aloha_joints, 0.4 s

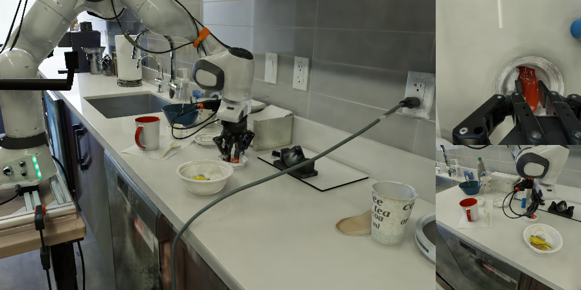R joints 0 39 -35 -104 42 127 36, 554 -296 21, 6 20 -98, 100 -7 5, 27. Camera -41 -1238 451, 47 82 -33, 87 -50 0
[-0.006, 0.677, -0.610, -1.817, 0.738, 2.210, 0.629, 0.31]

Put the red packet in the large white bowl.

[0.016, 0.601, -0.660, -1.830, 0.678, 2.145, 0.656, 0.00]
